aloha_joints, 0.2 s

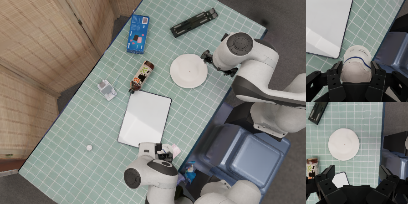R joints 3 -38 9 -145 -1 109 54, 352 -192 347, 4 -10 -99, -100 -1 -3, 85. L joints 1 -17 6 -156 -23 124 32, 340 220 171, -16 -37 -92, -80 -49 34, 55. Camera 388 215 1371, 10 -14 -99, -84 -55 0
[0.015, -0.296, 0.104, -2.716, -0.397, 2.169, 0.566, 0.64, 0.047, -0.660, 0.155, -2.533, -0.014, 1.899, 0.950, 1.00]

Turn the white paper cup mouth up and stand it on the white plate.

[0.003, -0.166, 0.170, -2.561, -0.540, 1.936, 0.612, 0.64, 0.045, -0.557, 0.239, -2.396, -0.040, 1.816, 1.038, 1.00]
